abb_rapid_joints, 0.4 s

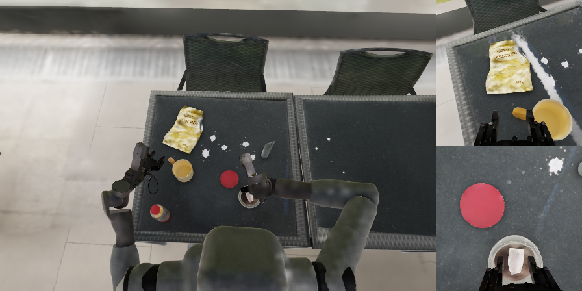R joints 69 40 -101 -113 133 23 -68, 333 -93 73, 19 6 -98, 25 -97 -1, 37. L joints 10 25 -17 -118 2 50 -48, 454 300 190, 73 -34 -59, -45 -89 -4, 42. Camera 64 31 1231, 39 1 -92, -2 -100 -2
T_ROB_R: MoveAbsJ [68.8,39.7,-101.4,-112.5,133.0,22.7,-68.3], vmax, fine, tool0;
T_ROB_R: g_MoveTo 37.4;
T_ROB_L: MoveAbsJ [10.2,25.0,-17.3,-118.2,2.3,49.7,-48.0], vmax, fine, tool0;
T_ROB_L: g_MoveTo 41.9;

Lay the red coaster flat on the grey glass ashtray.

T_ROB_R: MoveAbsJ [70.9,38.9,-101.7,-108.2,126.9,31.6,-59.8], vmax, fine, tool0;
T_ROB_R: g_MoveTo 38.2;
T_ROB_L: MoveAbsJ [10.5,33.7,-9.0,-116.2,3.2,41.7,-55.3], vmax, fine, tool0;
T_ROB_L: g_MoveTo 40.1;
